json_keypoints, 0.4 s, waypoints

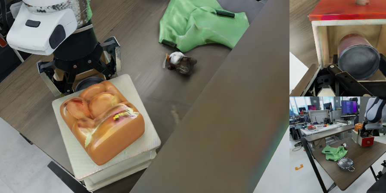R 676 -97 70, 24 -11 -96, 41 91 0, 67. Camera 923 -218 562, -30 33 -89, 74 68 0
{"arm": {"points": [647.6, -84.1, 185.4, 658.6, -136.8, 69.8, 693.9, -57.8, 69.5]}}

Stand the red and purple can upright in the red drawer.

{"arm": {"points": [647.7, -84.2, 186.0, 655.5, -143.8, 70.4, 696.9, -51.2, 70.0]}}
